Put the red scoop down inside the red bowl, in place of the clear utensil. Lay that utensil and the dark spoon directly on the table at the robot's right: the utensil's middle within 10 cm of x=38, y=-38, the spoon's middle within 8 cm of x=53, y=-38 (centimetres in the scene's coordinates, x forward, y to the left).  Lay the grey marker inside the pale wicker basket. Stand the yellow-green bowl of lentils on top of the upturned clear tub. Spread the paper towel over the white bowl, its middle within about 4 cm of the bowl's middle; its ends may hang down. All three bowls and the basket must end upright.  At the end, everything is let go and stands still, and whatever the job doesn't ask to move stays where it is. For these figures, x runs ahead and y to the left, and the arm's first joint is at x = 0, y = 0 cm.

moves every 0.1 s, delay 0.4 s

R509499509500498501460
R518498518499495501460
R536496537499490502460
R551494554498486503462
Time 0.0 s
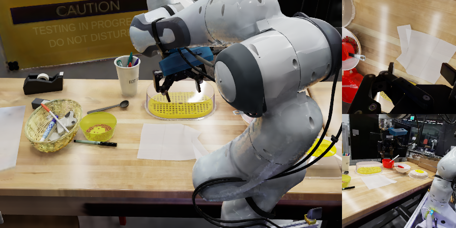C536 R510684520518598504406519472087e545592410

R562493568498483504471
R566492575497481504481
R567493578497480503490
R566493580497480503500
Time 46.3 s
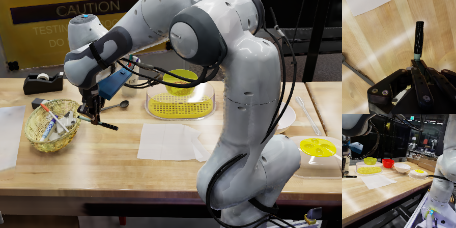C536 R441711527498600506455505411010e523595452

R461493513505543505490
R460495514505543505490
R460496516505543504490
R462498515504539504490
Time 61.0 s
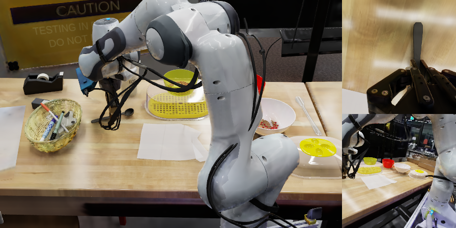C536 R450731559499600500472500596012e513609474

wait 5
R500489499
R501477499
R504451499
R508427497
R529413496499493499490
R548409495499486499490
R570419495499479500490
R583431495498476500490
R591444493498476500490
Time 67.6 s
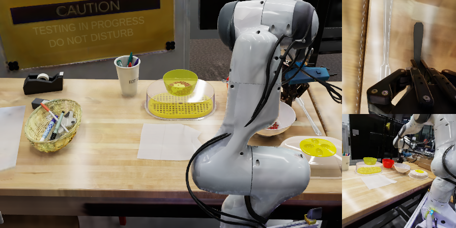C536 R602730577500600499402500481012e553609483

R501498502
R501498502
R501498502
R501498502
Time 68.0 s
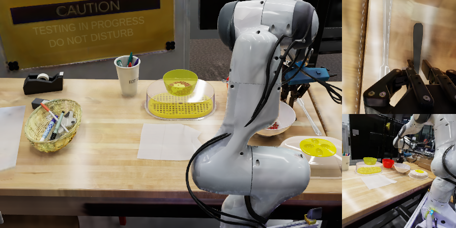C536 R602730576500600499402500481024e553609483

R501498502
R501498502
R501499501
hold
R501488500
R501475500
R497454498
R493436494
R475435486498502499516
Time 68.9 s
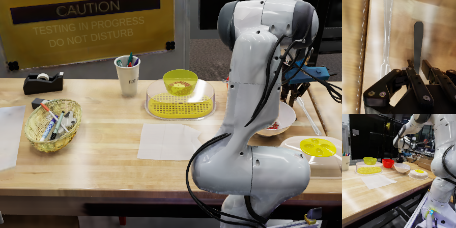C536 R602730577500600500402500481024e553608482

R459440478498503498516
R438453471497505498513
R424465464497506498500
R417475459497506498500
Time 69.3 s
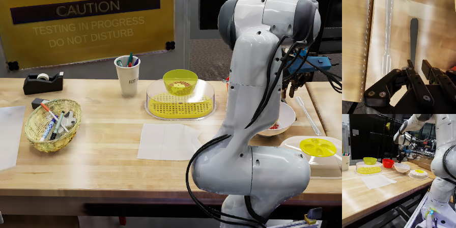C536 R600715578498600502402499481027e552604476

R415480456498506497500
R415484454498507497500
R416487454498508497500
R417491454498508497500
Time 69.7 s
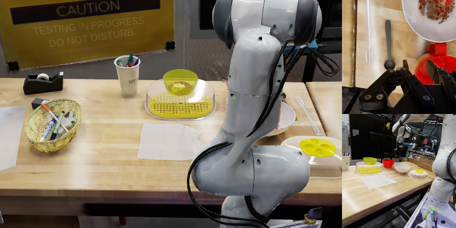C536 R583702575498600501401498483040e549597465

R419495456499508497500
R421499457499508496500
R422501458499508496500
R422504460499508496500
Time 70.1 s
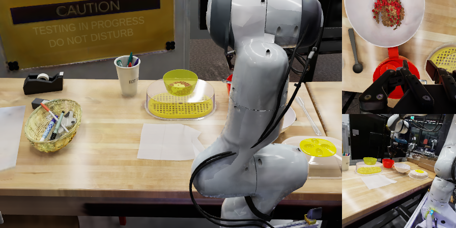C536 R552695564497600500401497488040e545592450

R423507462500508496500
R423511464500508496500
R423514466501508497500
R423519469501507497500
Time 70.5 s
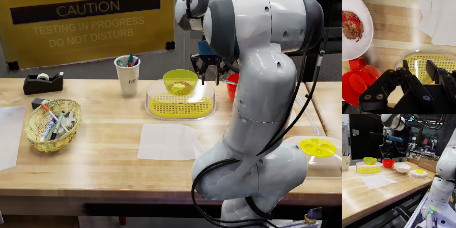C536 R528694555497600499400497493040e543590442

R423522471501507498500
R434522476501507499500
R443522482501507499500
R466518491500506500500
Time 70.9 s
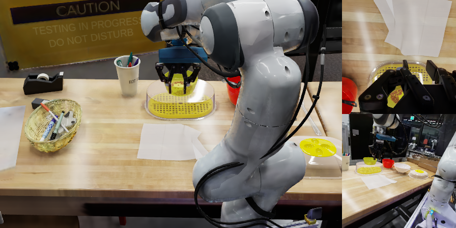C536 R502696544499600498400499498040e540590438

R483514498500505500500
R495510502500504500500
R498507503500504500500
R498506503500504500500
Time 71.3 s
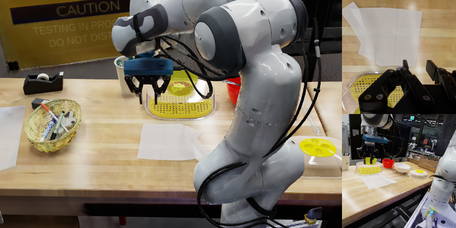C536 R482700535500600499400500501040e537590438

R498506503500504500500
R498506503
R499505502
R499503502
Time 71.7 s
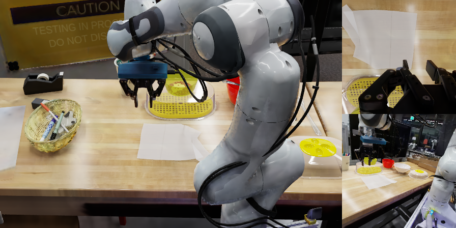C536 R479701535500600499400500503040e536590440

hold
hold
R499498500
R499498500
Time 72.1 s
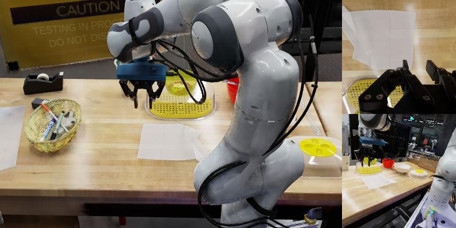C536 R479703535500600499400500505040e536590441

hold
hold
hold
hold
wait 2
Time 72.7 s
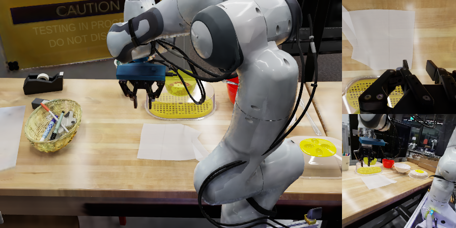C536 R478703535500600499400500506040e536590441

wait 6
R501510497
R500521494
R499541490
R498556488
R498560489501501500500
R498557490
R498546494
R499537497
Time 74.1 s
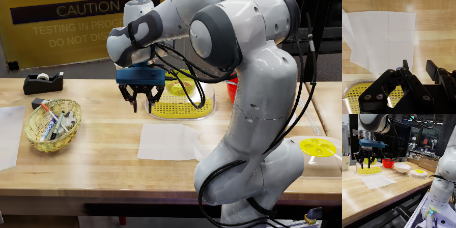C536 R478708534500600498400500505040e535591443

R499528499
R499523499
R499518499
R499516499
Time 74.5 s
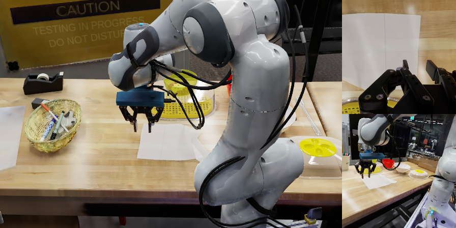C536 R478724531501600497400501506040e532592449

R499511499
R499508499
R499505499
R499504499
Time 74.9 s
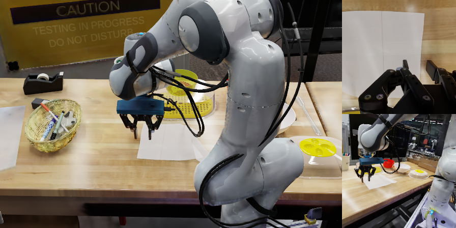C536 R478730531501600497400501506040e530594453

R500504499502500500460
R500504499502500500460
R500504498502500500463
R500505497501500501473
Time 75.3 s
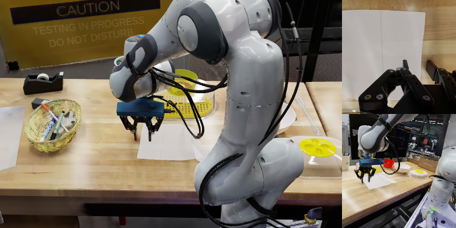C536 R478731531501600497400501506040e529594454

R503506496500500500482
R506506496500500500491
R506505496499500499492
R506504496499500499492
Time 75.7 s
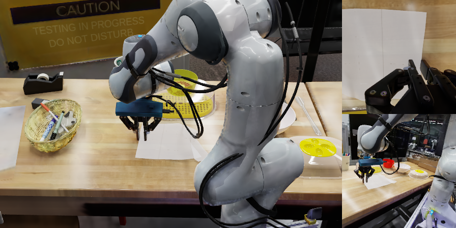C536 R477731532500600500400500506014e529594454

R506504496
R506504496
R506504496
R506504496
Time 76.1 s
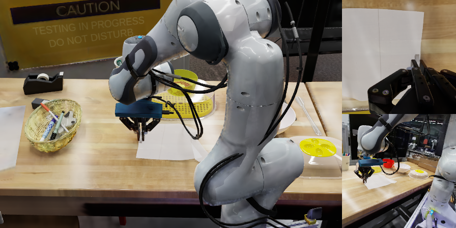C536 R476731531500600500400500506008e529594454

R506504496
R506504496
R506504496
R506504496
R506504496
R506504496
R506504496
R506504496
R514497496499500497492
R523489495499500495492
R537475494498500491492
R548462493498501488492
R553451494499501486492
R553443494500501486492
R550439493500501487492
R549438493500500487492
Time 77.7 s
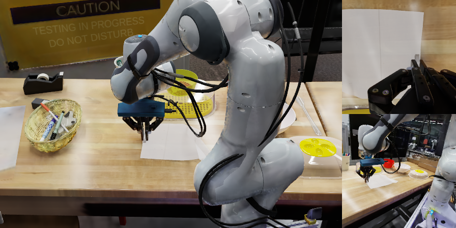C536 R481730531505600499400505506009e531593452

R546437494499500487492
R544437495499500487492
R540435497499500488492
R538434497499500488492
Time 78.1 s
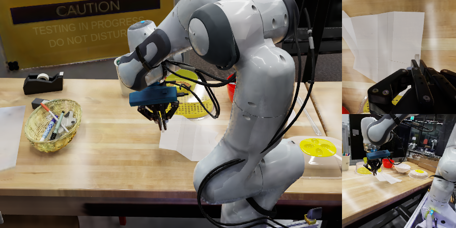C536 R496717530519598498402519506009e535591443

R537434497498500488492
R536433497498499489492
R536433498498499489492
R538434498497498489492
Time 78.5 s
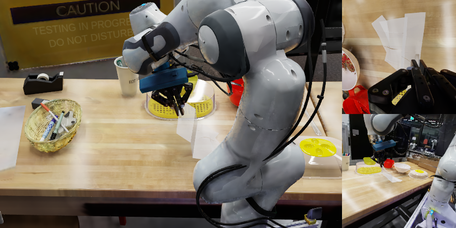C536 R509702529532595498406532507009e539590433

R540435500497492491492
R542436501497487494492
R546438502497481497492
R550438502497477499492
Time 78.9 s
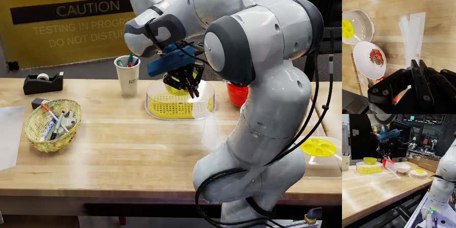C536 R520685528544590498411544508009e541589427

R553440502497475500492
R555443501498474501492
R558450505498473501492
R560457509499472501492
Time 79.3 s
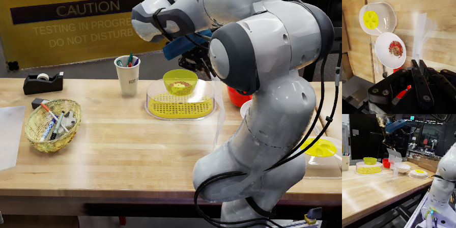C536 R533669531551586503414551498009e544590420

R564469514499478501492
R567477518499484501492
R569487523499490501492
R569494528499493501492
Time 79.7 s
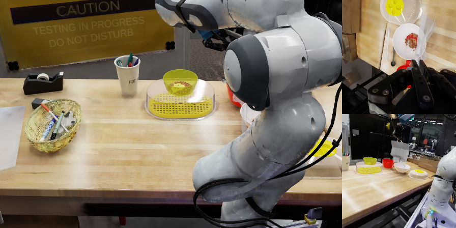C536 R549653534550586514417552477009e550592411

R570497533498495500492
R571497537498496500492
R571498540498497500492
R571498541498498499492
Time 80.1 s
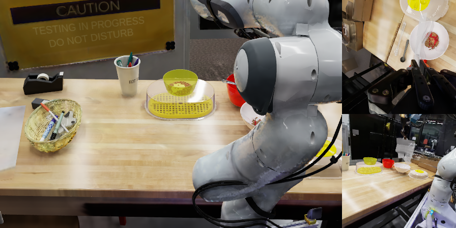C536 R570648540546586521421551466009e554593407

R560513536498498499492
R549527531498498499492
R527541520498498499492
R510549511499498499492
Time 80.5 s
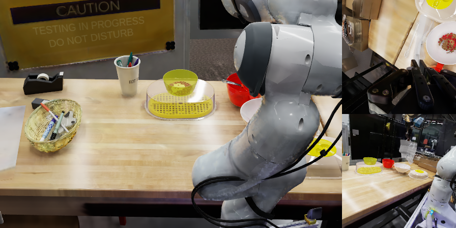C536 R591650548545587522421550465009e554592414

R488546499498497501492
R473541489498498504492
R460527481498499507492
R450516477498499509492
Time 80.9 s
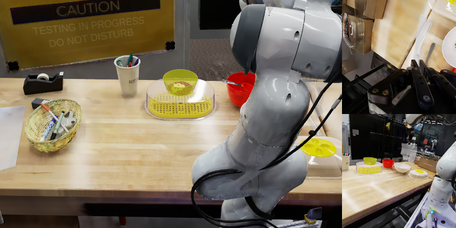C536 R604660556545587521421550464009e554590424

R443510473498500512492
R440508469497500514492
R442512467496501515492
R444516467495501516492
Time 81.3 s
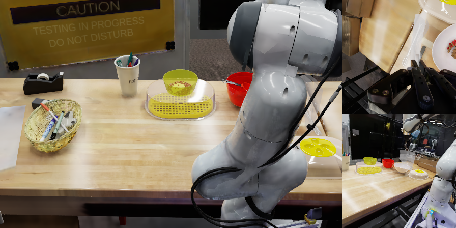C536 R597675554543588517421547461009e553590426

R448522469493501518492
R451525471492500519492
R456528475493500518492
R461530478493499517492
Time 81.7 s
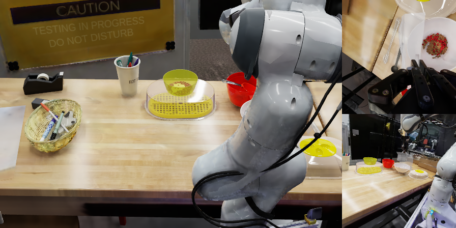C536 R581681547533593514416536459009e553590421

R467532482494498517492
R471533487494498517492
R476531493496497514492
R481529497498497510492
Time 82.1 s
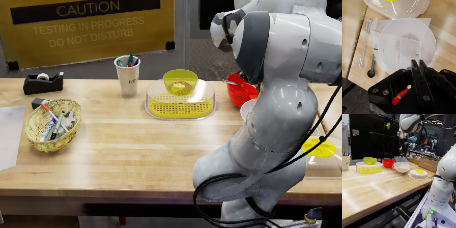C536 R566692538518598506411519459009e555591420

R484525500499497507492
R486521501500498506492
R489515503500498506492
R491511504501498506492
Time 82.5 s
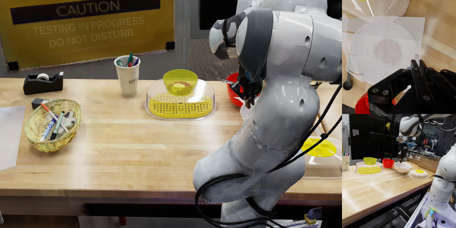C536 R560703533506600500409506458009e556591422

R493505505501498505492
R494501505501498505492
R494498505501498504492
R494497505501498504492
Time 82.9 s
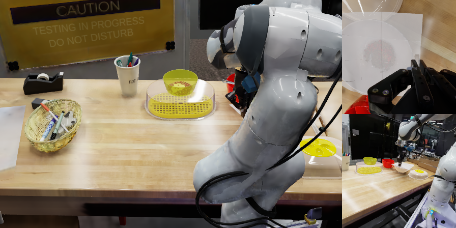C536 R557709532505600499409504458009e555590425

R494497505501498504492
R495497505501498504492
R496497505501498503492
R498497504
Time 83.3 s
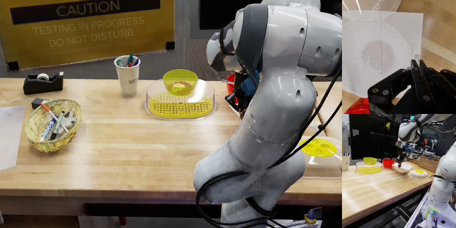C536 R557710532504600499409503458009e555590426

R499497503
R500497503
R500497502
R501498501
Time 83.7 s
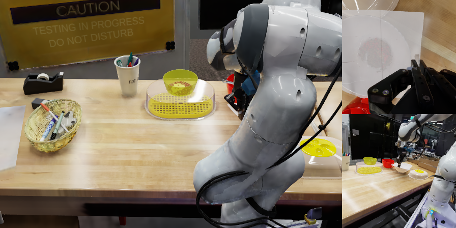C536 R556710533501600500410501457009e555590426

hold
hold
hold
hold
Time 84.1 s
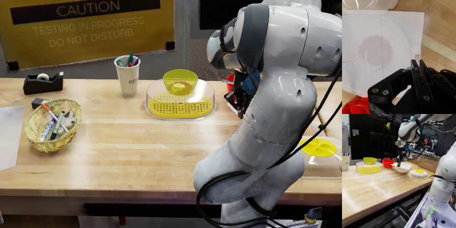C536 R556710534501600500410501457009e555590426

hold
hold
hold
R500500499499500500522
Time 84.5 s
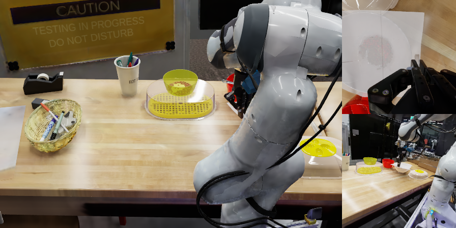C536 R556710534501600500410501457009e555590426

R500500499499500500522
R500500499499500500521
R500500500500500500512
hold
hold
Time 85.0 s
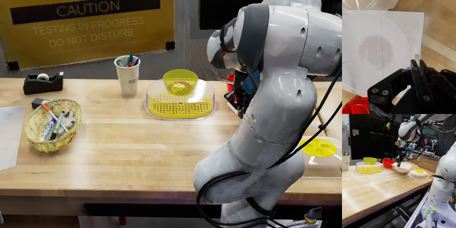C536 R556710534501600500410501457018e555590426

hold
hold
hold
hold
